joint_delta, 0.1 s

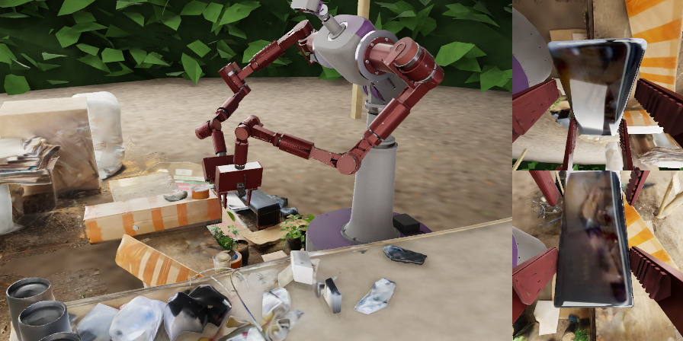R joints 7 72 14 -66 87 51 -56, 495 -11 310, 0 60 -80, 100 1 0, 73. L joints 7 102 -52 -68 -25 94 -134, 493 69 316, 0 -25 -97, 100 1 0, 82. Camera 997 1680 1058, -32 -88 -34, -94 34 0

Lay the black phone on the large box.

R500500501500502500500491 L500500500500500500500510
